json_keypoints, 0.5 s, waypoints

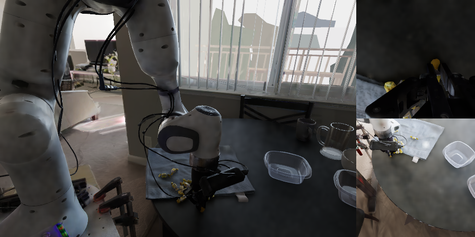R 402 -130 18, 0 0 -100, -99 10 0, 15. Camera 55 -508 557, 51 76 -40, 83 -55 0
{"arm": {"points": [402.2, -130.0, 138.4, 419.4, -132.2, 18.3, 384.7, -128.6, 18.4]}}

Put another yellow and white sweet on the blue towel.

{"arm": {"points": [406.7, -131.6, 137.2, 416.4, -132.8, 17.2, 396.2, -130.7, 17.3]}}
